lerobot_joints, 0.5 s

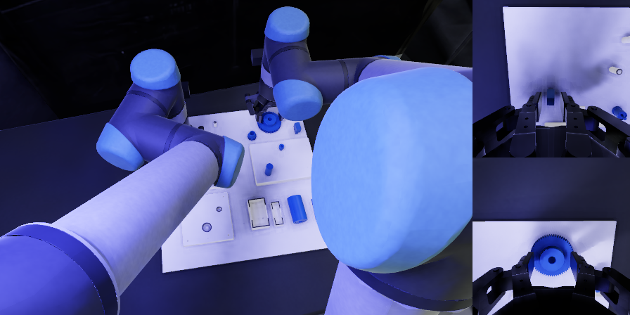R joints -189 -65 109 -134 -90 -2, 574 -205 40, 0 0 -100, -12 -99 0, 47. L joints -215 -65 109 -134 -90 -29, 535 36 37, 0 0 -100, -12 -99 0, 25. Camera 146 8 748, 43 -12 -90, -26 -97 1
{"right_j1.pos": -189.1, "right_j2.pos": -65.1, "right_j3.pos": 109.3, "right_j4.pos": -134.2, "right_j5.pos": -89.9, "right_j6.pos": -2.2, "right_grip.pos": 55, "left_j1.pos": -215.4, "left_j2.pos": -64.6, "left_j3.pos": 109.1, "left_j4.pos": -134.3, "left_j5.pos": -90.1, "left_j6.pos": -28.6, "left_grip.pos": 29}

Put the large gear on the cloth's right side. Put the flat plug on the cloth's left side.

{"right_j1.pos": -189.2, "right_j2.pos": -65.1, "right_j3.pos": 109.5, "right_j4.pos": -134.3, "right_j5.pos": -89.9, "right_j6.pos": -2.3, "right_grip.pos": 8, "left_j1.pos": -215.4, "left_j2.pos": -64.6, "left_j3.pos": 108.9, "left_j4.pos": -134.2, "left_j5.pos": -90.1, "left_j6.pos": -27.9, "left_grip.pos": 0}
